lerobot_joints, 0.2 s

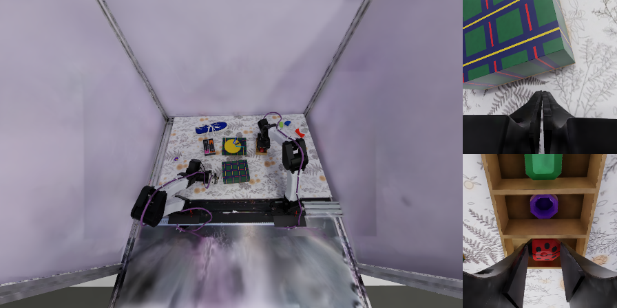R joints 16 120 92 -47 5 21, 409 -189 37, 26 -1 -97, -10 -99 -1, 34. L joints -21 67 18 -3 51 70, 187 118 43, 9 -86 -50, -92 12 -36, 0. Camera -169 10 958, 50 2 -86, 0 -100 -2
{"right_j1.pos": 15.9, "right_j2.pos": 120.5, "right_j3.pos": 91.7, "right_j4.pos": -47.4, "right_j5.pos": 5.0, "right_j6.pos": 21.3, "right_grip.pos": 40, "left_j1.pos": -20.9, "left_j2.pos": 67.3, "left_j3.pos": 17.8, "left_j4.pos": -3.0, "left_j5.pos": 50.6, "left_j6.pos": 69.6, "left_grip.pos": 0}

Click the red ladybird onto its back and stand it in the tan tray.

{"right_j1.pos": 15.9, "right_j2.pos": 121.3, "right_j3.pos": 91.7, "right_j4.pos": -47.2, "right_j5.pos": 5.0, "right_j6.pos": 20.9, "right_grip.pos": 0, "left_j1.pos": -20.9, "left_j2.pos": 67.3, "left_j3.pos": 17.8, "left_j4.pos": -3.0, "left_j5.pos": 50.6, "left_j6.pos": 69.6, "left_grip.pos": 0}
